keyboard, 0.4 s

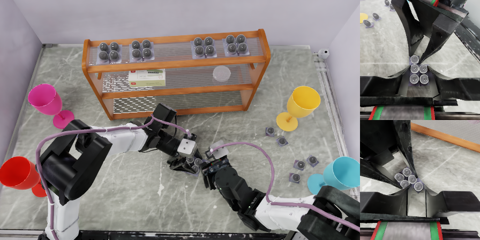R 81 827 248, -41 47 78, 89 0 46, 35. L 46 825 252, 86 35 -38, -40 -2 -92, 50. Camera 852, -1 90 44, 100 1 0

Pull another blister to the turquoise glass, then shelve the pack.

R> a3 r1 s1 j1 x1 L> x5
